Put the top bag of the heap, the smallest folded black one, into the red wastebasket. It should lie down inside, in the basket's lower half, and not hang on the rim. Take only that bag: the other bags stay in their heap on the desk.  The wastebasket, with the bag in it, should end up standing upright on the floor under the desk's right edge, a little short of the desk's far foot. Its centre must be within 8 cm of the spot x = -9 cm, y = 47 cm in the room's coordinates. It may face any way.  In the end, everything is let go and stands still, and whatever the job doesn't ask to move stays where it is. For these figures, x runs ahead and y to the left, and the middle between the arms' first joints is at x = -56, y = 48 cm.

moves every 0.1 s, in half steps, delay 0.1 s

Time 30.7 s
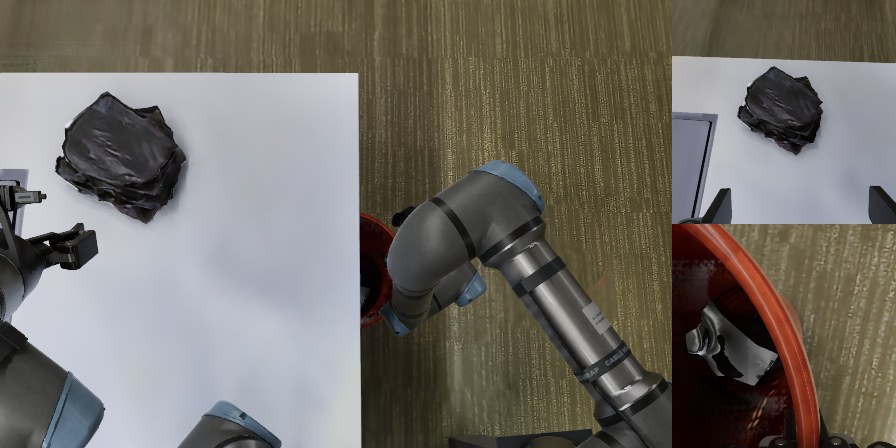C576 R544936335485599497597516517013 L417706301494586550600503507088

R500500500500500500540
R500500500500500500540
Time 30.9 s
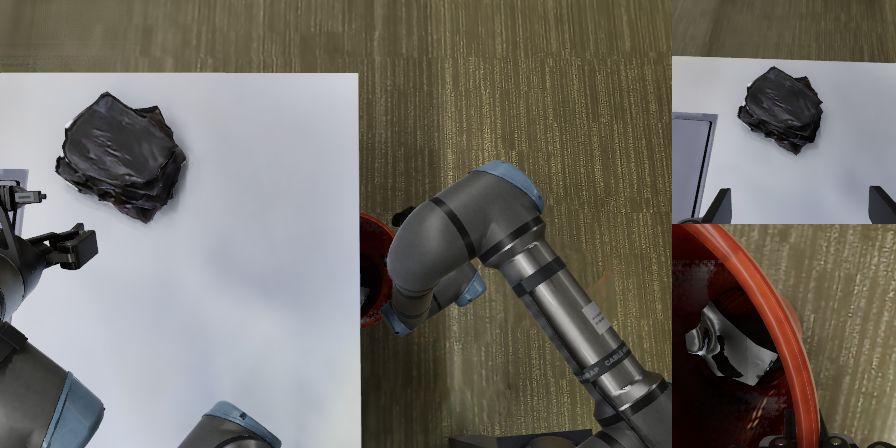C576 R544936334485599497597516517019 L417706301494586550600503507088

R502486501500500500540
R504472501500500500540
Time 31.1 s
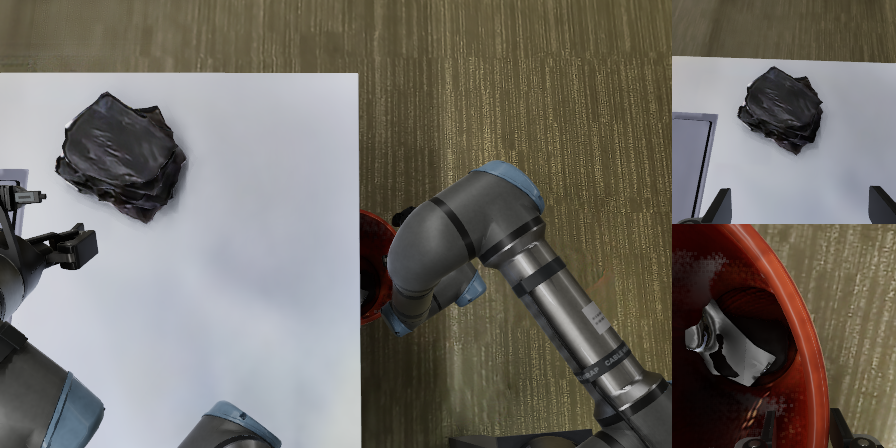C576 R544936334485599497597516517044 L417706301494586550600503507088

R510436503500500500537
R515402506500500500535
